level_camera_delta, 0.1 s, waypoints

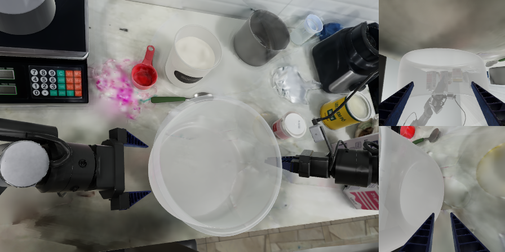R 453 637 128, -69 69 24, 72 60 34, 30. L 105 628 86, 81 58 9, -10 0 99, 103. Camera 708, 31 91 29, 95 -32 0

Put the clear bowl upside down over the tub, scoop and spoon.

R485500497500500501501 L514500501500500500501
